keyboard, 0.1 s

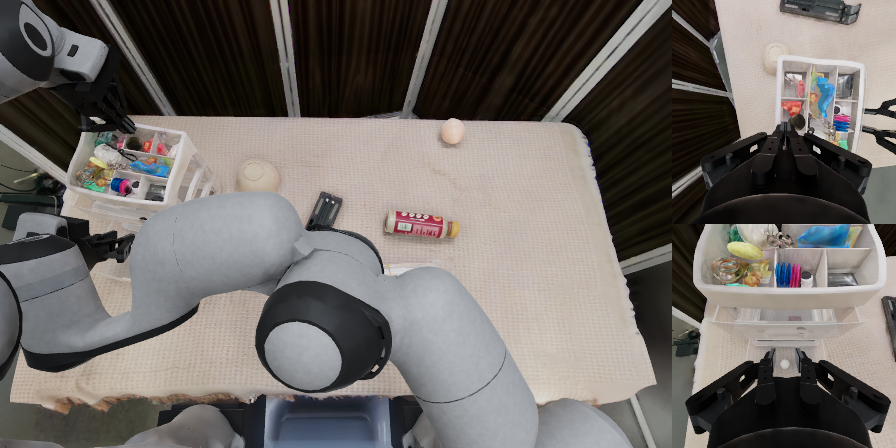R -446 700 242, 11 82 57, 98 0 -18, 31. L -414 588 439, 14 99 2, -17 4 -99, 1. Camera 843, 0 93 37, 100 0 0

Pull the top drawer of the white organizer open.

R> r1 w3 L> x1
